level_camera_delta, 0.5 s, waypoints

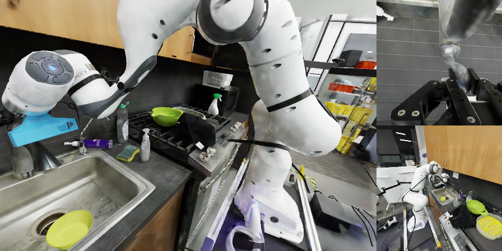R -511 243 439, -72 59 37, -45 0 -89, 24. Camera 607, 5 37 93, 99 -14 0

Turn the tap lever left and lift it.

R474500476500546500476
